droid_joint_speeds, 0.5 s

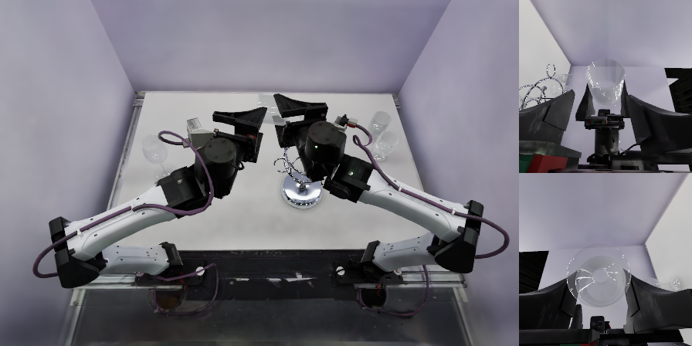R joints 59 73 70 0 48 91, 297 -11 420, 98 19 -5, -4 -2 -100, 68. L joints -63 60 64 -9 -47 -92, 251 44 415, 96 -26 -6, 5 -4 100, 86. Camera -203 58 957, 51 -3 -86, -1 -100 3

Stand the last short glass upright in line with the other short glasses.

[0.00, 0.00, 0.00, 0.00, 0.00, 0.00, 0.37, 0.21, 0.20, 0.10, 0.12, 0.20, 0.00, 0.00]
